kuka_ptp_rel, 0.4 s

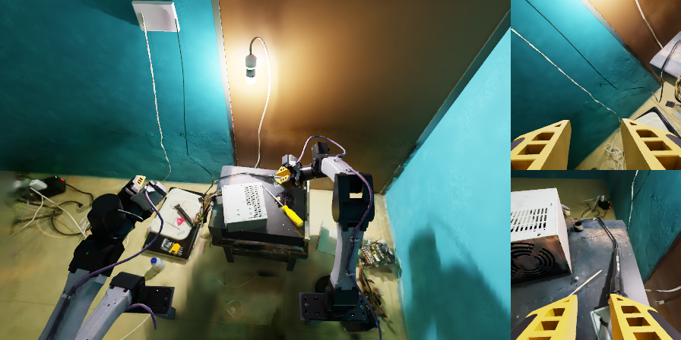R joints 3 130 91 -40 -64 -77, 437 -138 67, 4 90 -43, 100 -5 -1, 25. L joints -10 34 37 -20 0 45, 266 264 266, 95 -16 -28, -32 -65 -69, 40. Camera -128 -43 961, 56 0 -83, 3 -100 2

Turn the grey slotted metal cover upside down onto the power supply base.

R: PTP_REL {A1 1.88, A2 2.23, A3 2.36, A4 -1.95, A5 -0.58, A6 -2.47}
L: PTP_REL {A1 -0.14, A2 -1.35, A3 -2.74, A4 3.90, A5 1.63, A6 2.77}
L: GRIP(39.9)
